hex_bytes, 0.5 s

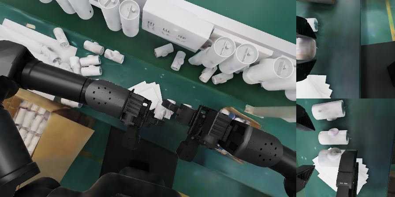R 105 623 17, -21 94 27, -89 -29 34, 73. L 33 667 -47, 40 90 -16, -84 43 32, 43. Camera 764, 0 100 8, 100 0 0

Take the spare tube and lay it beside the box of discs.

84086F8C17CD7FA80B4F67CB77984485B7FF803A93
